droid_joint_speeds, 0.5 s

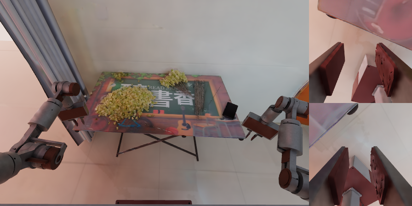R joints 131 -71 -71 -59 1 103 14, 516 -573 107, 0 0 -100, -65 -76 0, 22. L joints -127 -87 100 -57 -8 94 -25, 609 474 107, 0 0 -100, 32 -95 0, 33. Torso joints 168. Base. Camera 61 0 884, 68 0 -73, 0 -100 0

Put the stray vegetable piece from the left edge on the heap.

[0.00, 0.00, 0.00, 0.00, 0.00, 0.00, 0.00, 0.74, 0.00, 0.00, 0.00, 0.00, 0.00, 0.00, 0.00, 0.61, 0.000, 0.049, 0.001, 0.006]
